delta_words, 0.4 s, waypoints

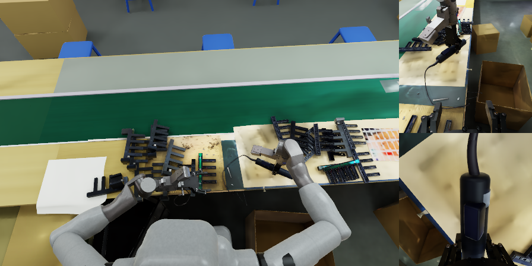R 375 1127 406, 9 100 2, 45 -5 89, 36. L 15 978 296, 92 36 16, 17 1 -99, 70. Camera 1203, -1 87 48, 100 2 0

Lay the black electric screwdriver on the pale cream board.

R right 6 down 26 away 43 tipnear 5 ccw 4 tipright 5 close 36 L tipaway 0 open 1
